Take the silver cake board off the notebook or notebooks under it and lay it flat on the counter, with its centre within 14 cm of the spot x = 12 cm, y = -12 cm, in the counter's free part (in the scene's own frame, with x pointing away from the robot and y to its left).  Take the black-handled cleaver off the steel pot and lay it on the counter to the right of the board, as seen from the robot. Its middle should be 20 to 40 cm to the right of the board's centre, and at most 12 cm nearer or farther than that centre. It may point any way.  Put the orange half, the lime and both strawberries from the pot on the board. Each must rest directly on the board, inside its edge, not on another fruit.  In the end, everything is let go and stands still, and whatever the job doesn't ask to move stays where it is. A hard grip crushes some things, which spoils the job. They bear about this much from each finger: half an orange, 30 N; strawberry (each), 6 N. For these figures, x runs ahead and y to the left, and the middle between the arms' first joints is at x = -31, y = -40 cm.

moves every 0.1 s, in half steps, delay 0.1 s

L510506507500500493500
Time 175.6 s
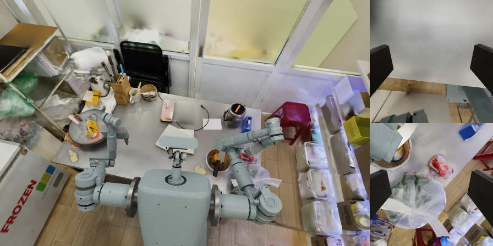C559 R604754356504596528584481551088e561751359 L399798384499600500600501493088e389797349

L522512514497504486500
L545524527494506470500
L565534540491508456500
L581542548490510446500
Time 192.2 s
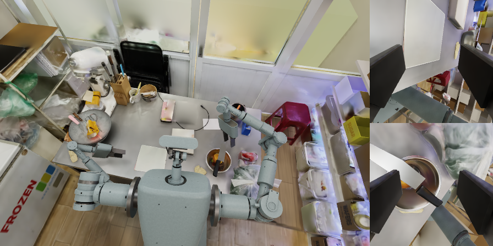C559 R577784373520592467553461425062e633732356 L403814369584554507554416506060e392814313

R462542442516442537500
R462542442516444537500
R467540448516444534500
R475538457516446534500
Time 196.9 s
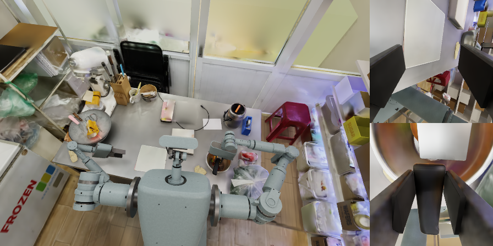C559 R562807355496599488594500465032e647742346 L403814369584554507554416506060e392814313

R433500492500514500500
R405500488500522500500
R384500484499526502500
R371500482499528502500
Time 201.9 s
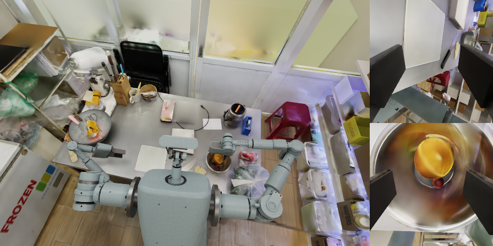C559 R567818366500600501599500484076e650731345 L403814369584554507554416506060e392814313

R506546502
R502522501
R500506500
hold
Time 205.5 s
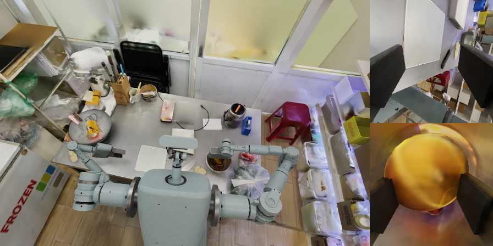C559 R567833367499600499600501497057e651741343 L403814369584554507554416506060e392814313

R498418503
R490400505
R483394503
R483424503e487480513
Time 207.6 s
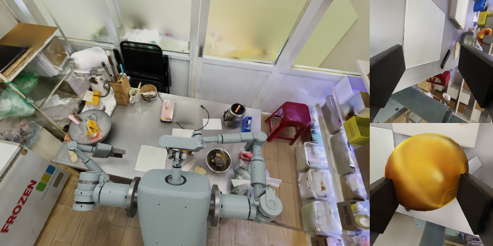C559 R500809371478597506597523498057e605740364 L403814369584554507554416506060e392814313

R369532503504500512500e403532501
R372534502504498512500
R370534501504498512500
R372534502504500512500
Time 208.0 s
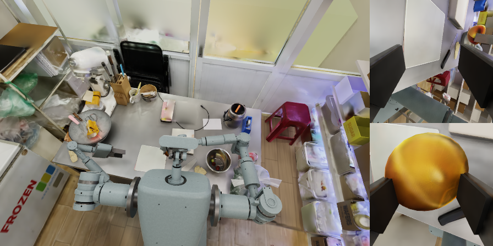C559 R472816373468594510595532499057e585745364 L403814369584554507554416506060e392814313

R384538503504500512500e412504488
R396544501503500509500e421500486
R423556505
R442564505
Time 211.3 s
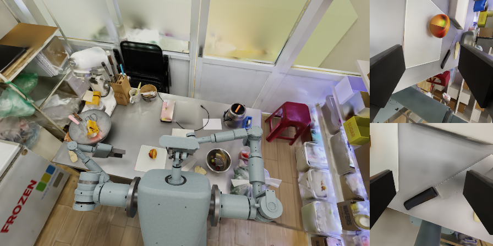C559 R508811368485599502599515506077e607728365 L403814369584554507554416506060e392814313

R630496492497498491500
R631498490497498491500
R632498488495498490500
R631500490495498490500
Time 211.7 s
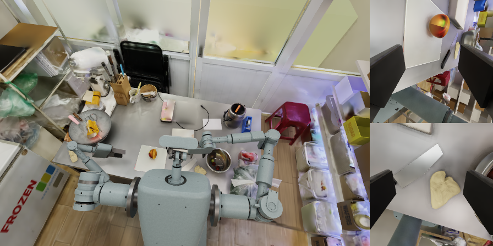C559 R535811364492600498599508509077e628728359 L403814369584554507554416506060e392814313

R627504488497498491500e597518446
R627506488497498491500e593524442
R603528486495498492500
R578550487496498495500
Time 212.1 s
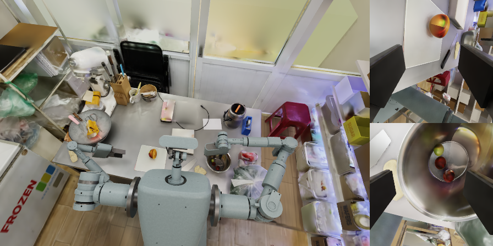C559 R562813363500600496599500511077e645732349 L403814369584554507554416506060e392814313

R544570488
R517582489e509564479
R505564489e502554487
R500546488
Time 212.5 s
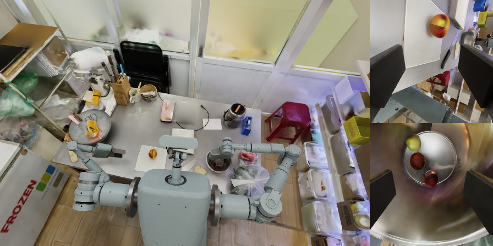C559 R567828359501600494599500512077e651739344 L403814369584554507554416506060e392814313

R502520497
R501504498
hold
hold
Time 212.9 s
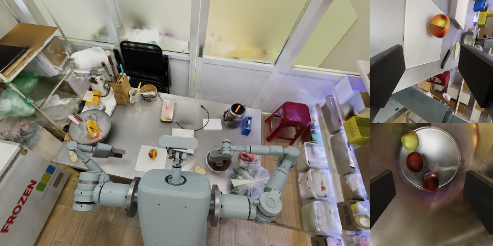C559 R567830360501600495599500512077e651742343 L403814369584554507554416506060e392814313

R502506494500496500462
R503512488500490500462
R504518486500488500479
R505522484502486501495
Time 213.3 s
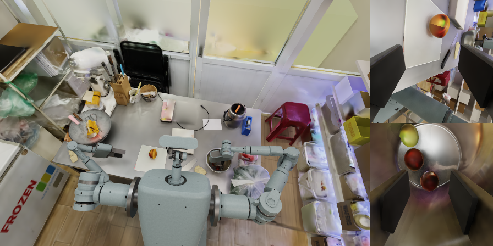C559 R568833358501600495598500518042e651743342 L403814369584554507554416506060e392814313

R503528488500492500500
R502536489
R502536494
R501532496
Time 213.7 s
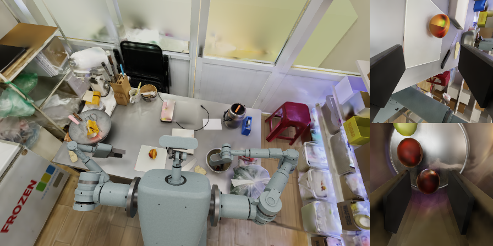C559 R569839356501600495598500522040e652746341 L403814369584554507554416506060e392814313

R501518498e498494503
R501506498e499488504
hold
hold
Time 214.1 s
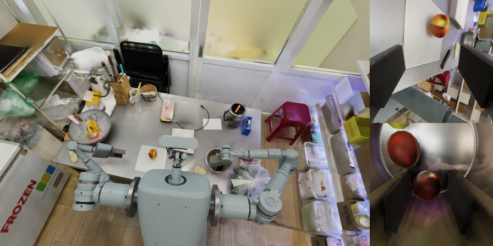C559 R569842355501600494598500522040e651747341 L403814369584554507554416506060e392814313

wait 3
R500500500500500500495
R500500500500500500495
R500500500500500500495
R500500500500500500495
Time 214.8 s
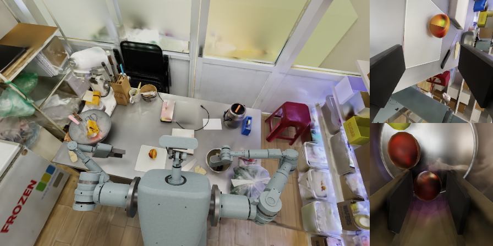C559 R569842355501600494598500522034e651747341 L403814369584554507554416506060e392814313

R500500500500500500495
R500500500500500500495
R500500500500500500495
R500500500500500500495
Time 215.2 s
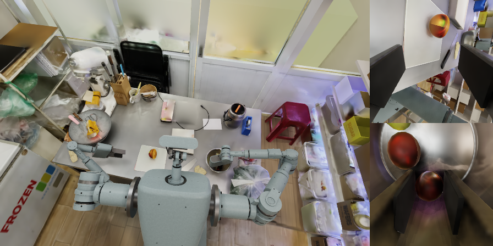C559 R569842355501600494598500522028e651747341 L403814369584554507554416506060e392814313

hold
hold
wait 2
R500484500
R499466502
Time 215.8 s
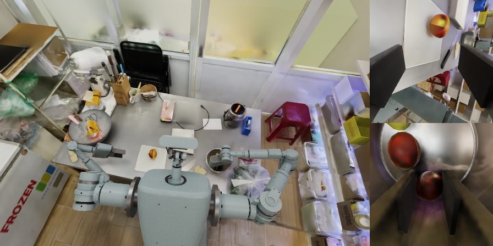C559 R569841355501600494598500522026e651745342 L403814369584554507554416506060e392814313

R497438505
R497416505
R489398510
R482392512
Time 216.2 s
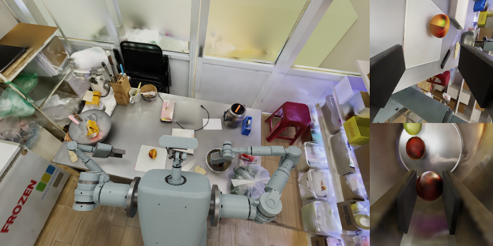C559 R568825356501600494598500521026e651738343 L403814369584554507554416506060e392814313

R482422512
R487452508e491498506
R493478503e497512501
R494496501
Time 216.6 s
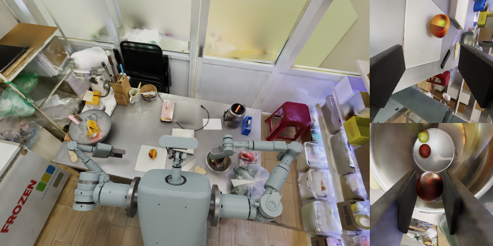C559 R565812358501600495598500522026e650732346 L403814369584554507554416506060e392814313

hold
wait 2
R486500500502496501500
R471500500502494504500
R435500501503490507500
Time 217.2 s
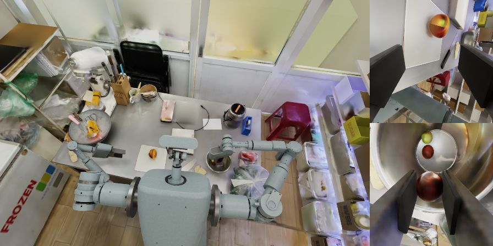C559 R562812358500600496597501524026e646734348 L403814369584554507554416506060e392814313

R405500502503486507500
R383500500505482508500e409532551
R374500499506480509500e401536545
R366500496505478510500
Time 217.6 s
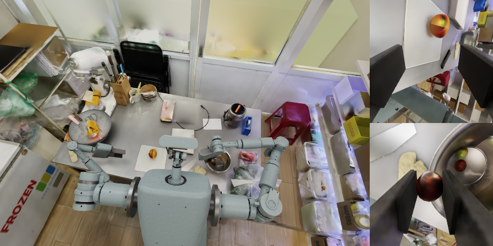C559 R539812358495600498593506536026e630737357 L403814369584554507554416506060e392814313

R366500501505478510500
R370504498505478510500
R372510498508480510500
R370518498508480510500e395524515
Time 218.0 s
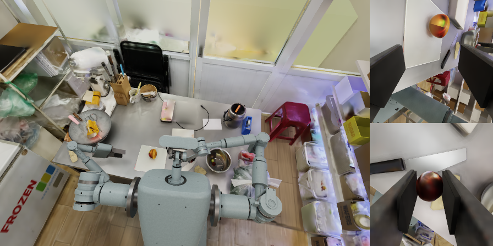C559 R511813359486599502586511550026e608740363 L403814369584554507554416506060e392814313

R372522498506480509500e395522508
R372528498507480507500
R375530497509480508500
R375532497509480508500
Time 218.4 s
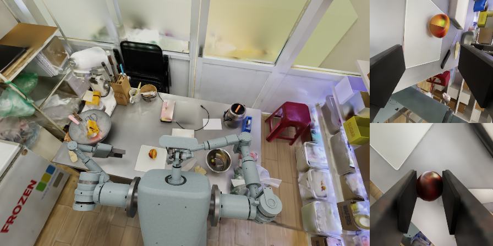C559 R483818359479598506577513563026e586743364 L403814369584554507554416506060e392814313

R377532498509480508500
R384538498509480508500
R396542499507482507500e418498482
R425556501503490502500e433500482
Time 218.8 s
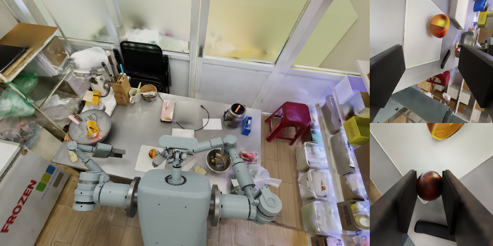C559 R458827359471596508566514574026e568747361 L403814369584554507554416506060e392814313

R451566506
R470554502
R483544501
R490532501e486496496
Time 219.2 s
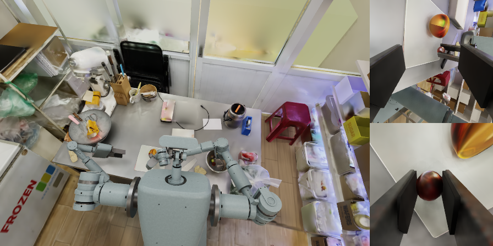C559 R450838360472596508565513575026e559749358 L403814369584554507554416506060e392814313

R493524500e488488500
R499514502
hold
hold
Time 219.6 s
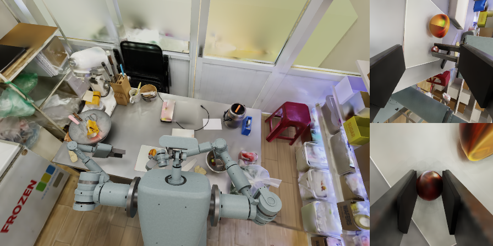C559 R450842360472596508565513575026e557749357 L403814369584554507554416506060e392814313

hold
R500500500500500500522
R500500500500500500522
R500500500500500500507
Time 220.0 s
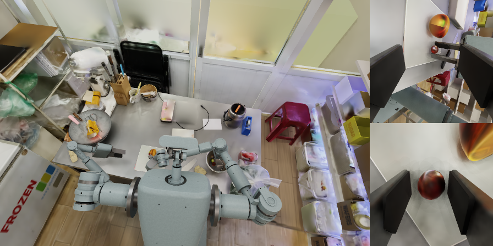C559 R450842360472596508565513575048e557749357 L403814369584554507554416506060e392814313

hold
hold
hold
R504484501
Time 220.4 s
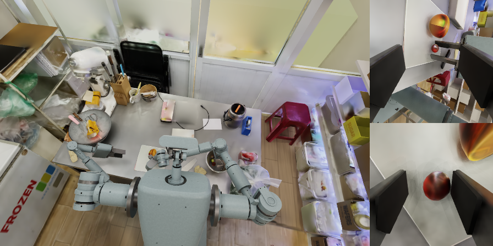C559 R450842360472596508565513575048e558748358 L403814369584554507554416506060e392814313

R508470498
R535454497500502500500
R563444498499504497500
R595442505497506493500
